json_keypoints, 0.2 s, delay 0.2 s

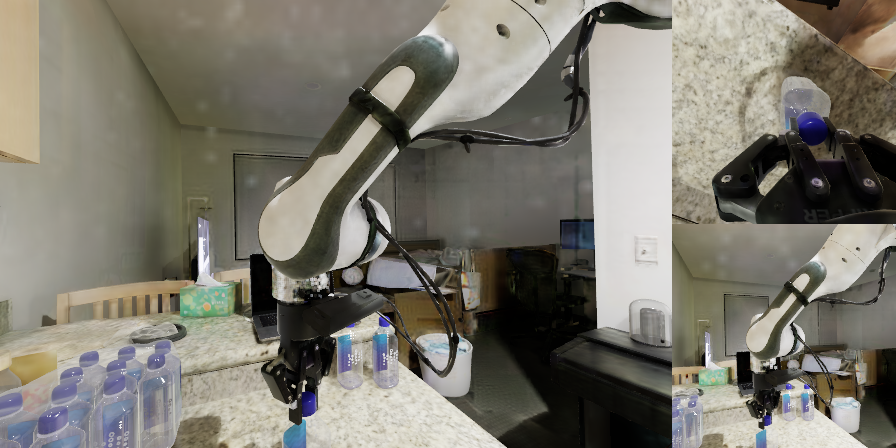R 444 69 162, 0 0 -100, -14 99 0, 31. Camera 111 324 434, 71 -70 1, -70 -71 -2
{"arm": {"points": [445.0, 69.4, 282.0, 447.9, 44.2, 162.0, 441.0, 94.7, 162.0]}}

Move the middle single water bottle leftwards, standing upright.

{"arm": {"points": [444.6, 69.1, 283.3, 449.8, 27.4, 163.3, 438.4, 110.8, 163.3]}}
